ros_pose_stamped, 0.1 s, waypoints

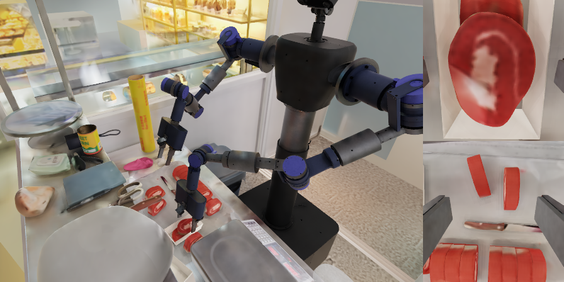R 576 -193 247, 41 4 -91, 9 -100 0, 59. L 595 21 58, 20 2 -98, 11 -99 1, 90. Camera 897 658 948, -46 -68 -56, -83 56 0
right_pose: {position: {x: 0.5759, y: -0.1930, z: 0.2475}, orientation: {x: -0.977, y: -0.044, z: -0.208, w: 0.011}}
right_gripper: {position: 0.0589}
left_pose: {position: {x: 0.5954, y: 0.0213, z: 0.0579}, orientation: {x: -0.994, y: -0.054, z: -0.099, w: 0.003}}
left_gripper: {position: 0.0899}

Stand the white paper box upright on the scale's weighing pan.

right_pose: {position: {x: 0.5743, y: -0.1890, z: 0.2458}, orientation: {x: -0.978, y: -0.041, z: -0.207, w: 0.004}}
right_gripper: {position: 0.0593}
left_pose: {position: {x: 0.5971, y: 0.0202, z: 0.0559}, orientation: {x: -0.994, y: -0.050, z: -0.100, w: 0.001}}
left_gripper: {position: 0.0896}
